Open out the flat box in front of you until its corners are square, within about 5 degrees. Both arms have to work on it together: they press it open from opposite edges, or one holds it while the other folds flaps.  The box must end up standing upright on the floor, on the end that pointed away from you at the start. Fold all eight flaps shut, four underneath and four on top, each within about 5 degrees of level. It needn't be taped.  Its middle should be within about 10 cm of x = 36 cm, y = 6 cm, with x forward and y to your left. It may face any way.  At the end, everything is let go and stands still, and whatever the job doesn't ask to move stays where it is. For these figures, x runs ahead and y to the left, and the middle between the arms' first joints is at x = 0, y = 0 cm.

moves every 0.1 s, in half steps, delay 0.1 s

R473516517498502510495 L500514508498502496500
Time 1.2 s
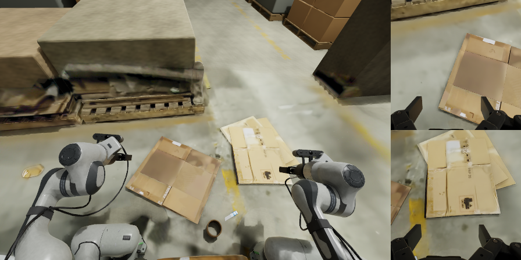C551 R625699349502587548600501494088e603651200 L409695362505587549600499492088e415651212

R447532536493502520495 L499528516494502494500
R408554559491502530487 L497546532492504490490
R391562568489504534492 L499552540490506488490
R384566562489504534485 L498556542491506486486
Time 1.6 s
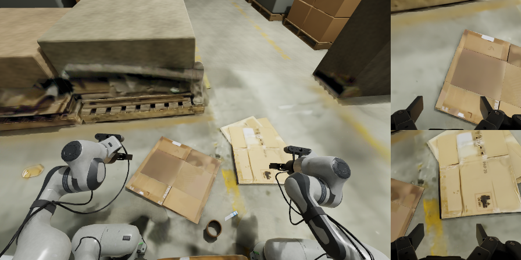C551 R611707356488589544598517492077e608643209 L408702366510589544599493491082e413646217

R388564554489504532492 L499554540491506486494
R390560544489504530485 L499554540491506486489
R389560536489504528493 L497554540489506486494
R391560530491506524486 L496554542489506486490
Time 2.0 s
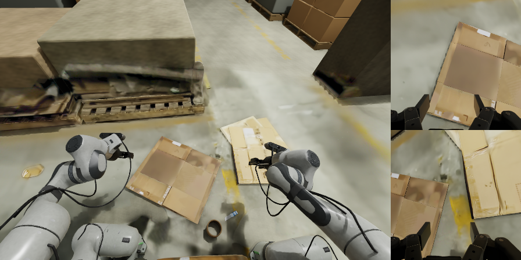C551 R587721366469588536592537486061e616631229 L407715373521591537598482488068e407636232

R393560526491506520493 L498554542491506486494
R395560522491504516487 L497554540491506486489
R395558520489504514494 L497556540491506486494
R399558516490506510488 L496554542491506486490
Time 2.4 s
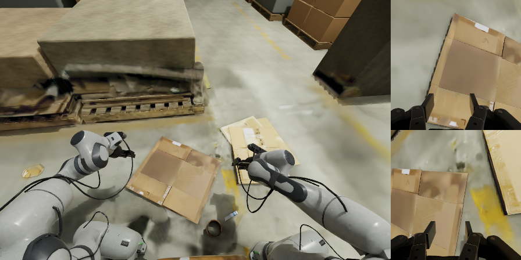C551 R564734370459586531585548480047e615626249 L407727381531591528595472486056e402628251

R401556512492506506494 L498554544491506486494
R402554502492504502488 L498554542491506486488
R402556494492504498493 L496554542491506486493
R403554482490504496489 L496556542491506486488
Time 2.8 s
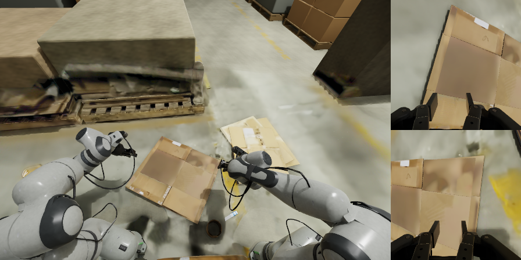C551 R543746371457587525583549474034e606624266 L406739389541589520591461485044e403625273

R403554472492506496494 L496556542489506486494
R403554458492506494490 L496554542489506486489
R406554451492504492494 L496554544491506486493
R406554439490504488490 L496554542491506486489
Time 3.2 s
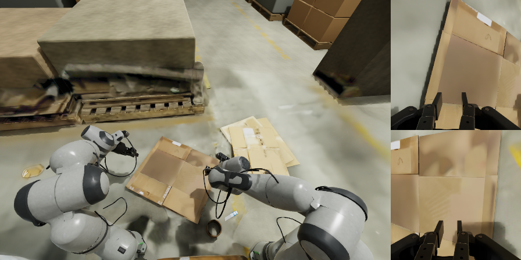C551 R523758363462590521584543468022e593627276 L405751396550586510586451485031e410628297

R408552433491504486495 L497556540491506486494
R413550423493504484491 L496554542491506486490
R448528454496504490500 L497530528494502492494
R450528452496504488500 L497530526494502492495
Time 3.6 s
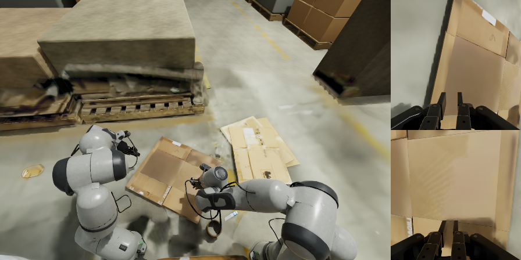C551 R504768347471594515587533464012e582630280 L404763404558581502581443486019e415638318

R435538428493502482500 L501536530492504488493
R400554386489502476500 L495562540489506486494
R404552384491502474492 L494566546489506486490
R420546397491502470492 L498552544491506486494
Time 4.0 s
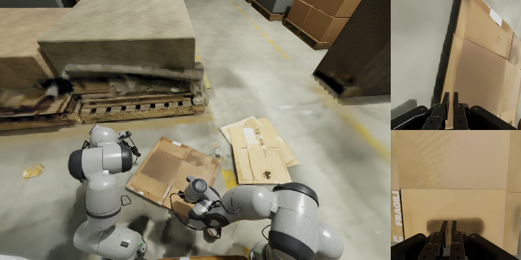C551 R489777328484598509590518461009e572634278 L404773409564576495576436488010e414649332

R433534412493502472491 L497538536492504488491
R443528424495500478500 L497534528492502490500
R475512471498500488500 L501514516496502496500
R494502498 L502500508
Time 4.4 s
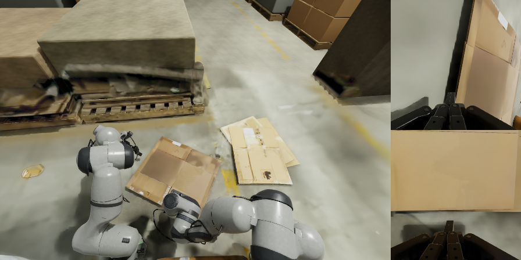C551 R476784310502600504592500461000e559641274 L403781415570571489570429490000e409662341

R506498508 L502494502
R504500502
hold
hold
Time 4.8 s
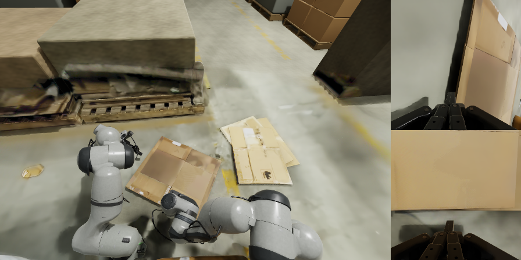C551 R476784310503600505592499460000e558642274 L403781416570571489570429490000e409663342

hold
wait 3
R502516498 L504518498
R504532498 L508536494
R504540502 L512546494
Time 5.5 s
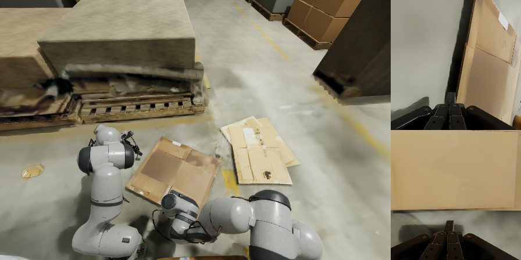C551 R477785310503600505592499460000e558642274 L404783415570571489570429490000e409663342

R502534508 L512540498
R502516512 L512522498
R501508514 L512516496
R500508508 L516510495
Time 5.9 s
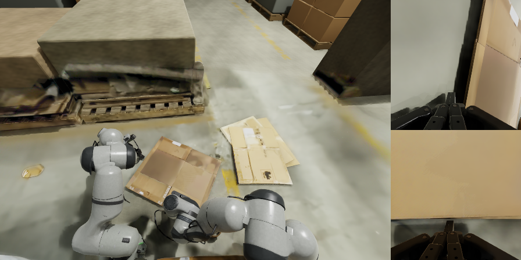C551 R478791312503600505592500460000e555644276 L406790414570571488570429490000e410666344

R498512504 L520506493
R496512500 L520502493
R496512500 L518500495
R496510500 L508500498
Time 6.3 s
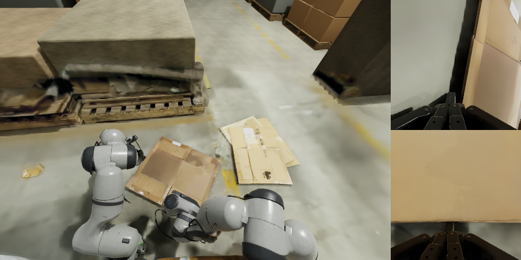C551 R478792312503600505592500460000e555645276 L410791413569571488570430490000e411665343

R496510500 L506500498
R496510500 L506500498
R496510500 L506500498
R496510500 L506500498
R496510500 L506500498
R496510500 L506500498
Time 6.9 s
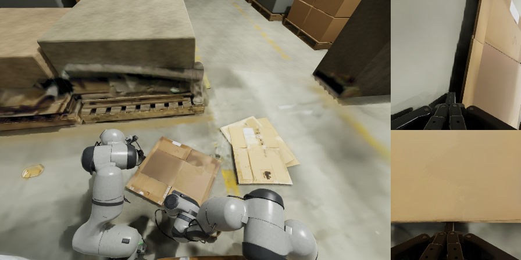C551 R478792312503600505592500460000e555645276 L410791413569571489570430490000e412664343

R496510500 L506500498
R496510500 L504500498
R496510500 L504500498
R496510500 L504500498
R496510500 L504500498
R496510500 L504500498
R496508500 L510498496
R496508500 L514496493
R496508500 L516488493
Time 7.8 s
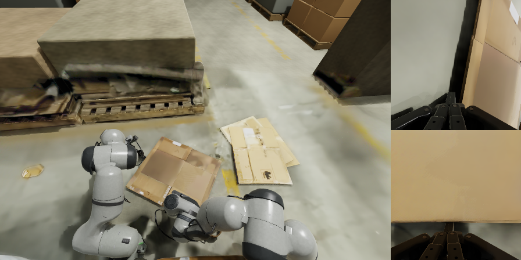C551 R478792312503600505592500460000e555645276 L411791413570571489570430490000e412664343

R496508502 L514480491
R498508502 L508468492
R496508502 L508462488
R496508502 L510458488
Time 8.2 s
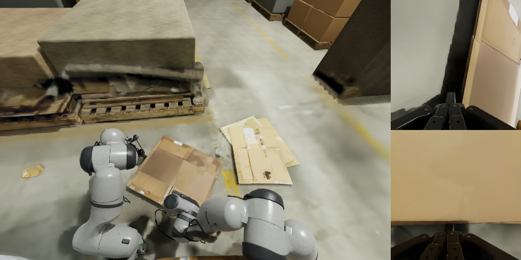C551 R478792312503600505592499460000e555645276 L413786413570571490570430489000e413661341

R496508502 L510458488
R496508502 L508462488
R496508502 L508466488
R496508502 L504478490
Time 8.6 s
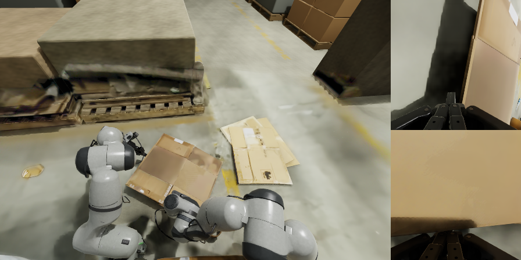C551 R478792312503600505592499460000e555645276 L415778412570571490570429489000e413655337

R498508502 L504486492
R498506502 L496508496
R498504502 L492524498
R508482490502498508500 L492522498
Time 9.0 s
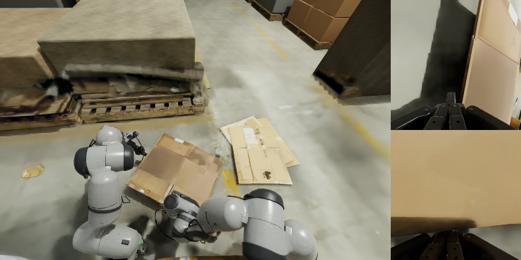C551 R478792312503600505592500460000e556644276 L415777411570571489570429490000e413654336

R519460479503496514500 L494506504
R547452480501480520500 L494494508
R564462492499464520500 L492496506
R570482509495458520500 L492500504
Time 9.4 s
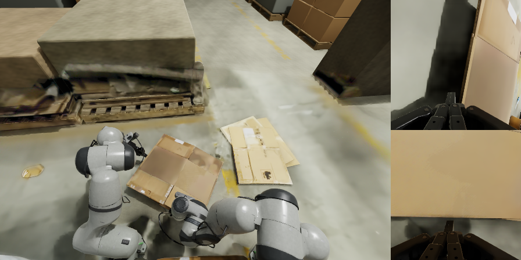C551 R483785309492599506595510471000e564638275 L415779411570570489570429489000e413655337

R552492506495466514500 L492500504
R540490497493468514500 L494500504
R536488497498468512500 L496502502
R548488506495468514500
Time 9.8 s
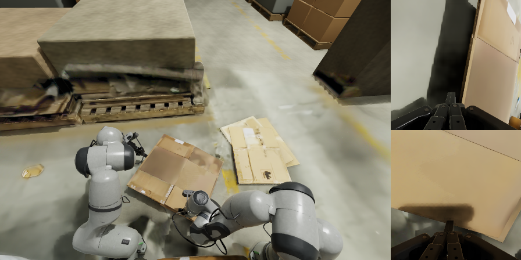C551 R494783311480598500598520496000e574633279 L415779411570571489570429490000e413655337

R550490506497468514500
R548490504495466514500
R552492504497466514500
R564490510495466520500
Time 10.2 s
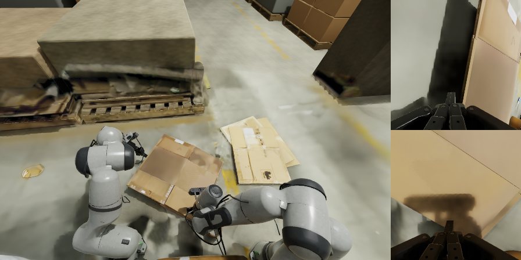C551 R505782313473596493594528519000e582631281 L414779411570571489570429490000e413656337

R576490515495466528500
R581494529497482532500
R576496543497498536500
R572506563499520536500
